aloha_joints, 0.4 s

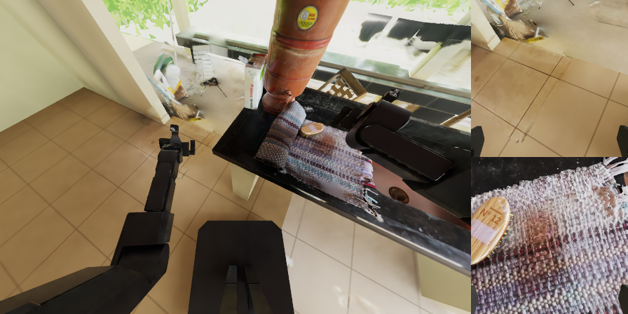R joints -34 50 51 -109 -21 -89 89, 534 -384 171, 46 -38 -80, -67 -74 -3, 99. L joints 5 -9 1 86 -1 0 -34, 603 291 16, 84 13 -53, 4 -98 -18, 99. Torso joints 39. Base. Camera 220 24 529, 50 1 -87, 0 -100 -1
[0.088, -0.163, 0.019, 1.506, -0.019, 0.008, -0.601, 0.99, -0.601, 0.870, 0.897, -1.910, -0.364, -1.549, 1.560, 0.99, 0.039, 0.000, 0.000, 0.000]

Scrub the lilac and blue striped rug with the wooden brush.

[0.088, -0.163, 0.019, 1.493, -0.019, 0.008, -0.582, 0.99, -0.653, 0.786, 0.925, -1.766, -0.373, -1.558, 1.560, 0.99, 0.038, 0.000, 0.000, 0.003]
